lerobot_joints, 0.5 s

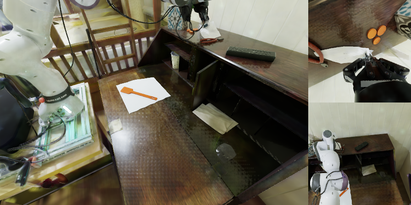R joints -22 44 28 -72 -15 147 27, 879 -8 299, 56 14 -82, 29 89 34, 9. Camera 241 -650 523, 26 66 -71, 89 -44 -8
{"j1.pos": -22.0, "j2.pos": 43.7, "j3.pos": 28.5, "j4.pos": -72.4, "j5.pos": -14.7, "j6.pos": 147.4, "j7.pos": 27.0, "grip.pos": 10}

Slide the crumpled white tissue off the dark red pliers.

{"j1.pos": -21.7, "j2.pos": 54.1, "j3.pos": 33.9, "j4.pos": -60.5, "j5.pos": -11.4, "j6.pos": 146.5, "j7.pos": 21.8, "grip.pos": 0}
